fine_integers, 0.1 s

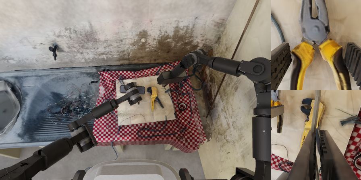R 574 -182 254, 7 28 -96, 26 -93 -26, 5. L 584 -6 137, 33 -8 -94, -12 -99 4, 58. Camera 28 -23 1285, 45 1 -89, -2 -100 -2
57368,-18211,25424,-28396,-3559,-1592,472,58358,-608,13711,30290,-1771,5249,5779

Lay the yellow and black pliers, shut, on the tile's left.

57367,-18190,25428,-28394,-3553,-1589,29,57786,-626,13026,30472,-427,5187,1702
